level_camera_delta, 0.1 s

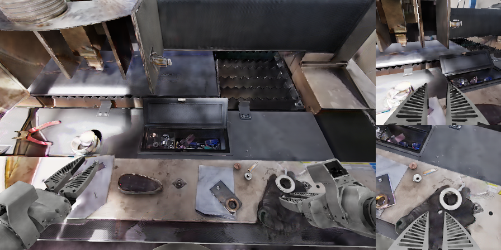R 294 555 135, -9 94 32, 96 0 28, 29. L -295 491 218, 25 36 90, 96 2 -28, 39. Camera 616, 0 81 59, 100 0 0

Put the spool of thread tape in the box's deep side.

R500497502501500500501 L482504486501495497501
